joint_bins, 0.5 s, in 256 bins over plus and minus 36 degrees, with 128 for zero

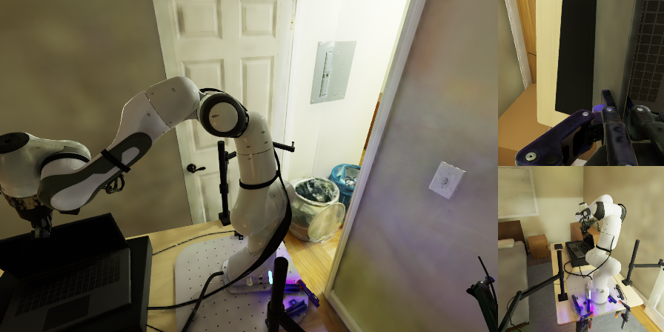R joints 120 15 60 -108 -32 126 5, 649 -90 216, 24 -21 -95, -13 96 -25, 7. Camera 206 543 759, -23 -82 -53, -96 27 0

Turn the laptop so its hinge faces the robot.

122 120 135 141 141 113 116 1
